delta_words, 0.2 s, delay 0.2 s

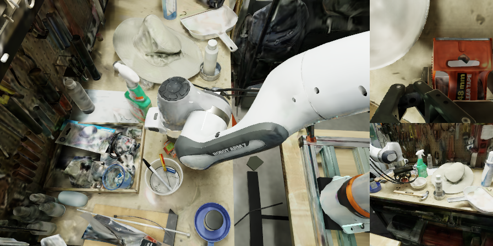R -26 768 296, 0 100 0, 59 0 -81, 75. Camera 790, -1 89 45, 100 1 0

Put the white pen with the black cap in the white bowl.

R up 44 near 1 cw 3 close 1
